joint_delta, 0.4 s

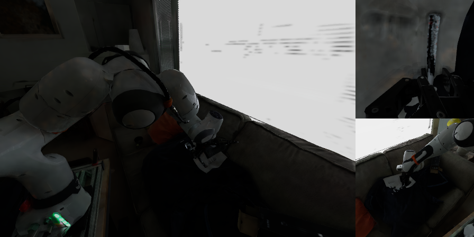R joints -22 59 34 -99 -19 144 -89, 615 160 350, -9 29 -95, -97 -24 2, 28. Camera 282 -447 969, 29 84 -46, 94 -34 -2

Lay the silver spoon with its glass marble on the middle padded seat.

R516497484499483521517501
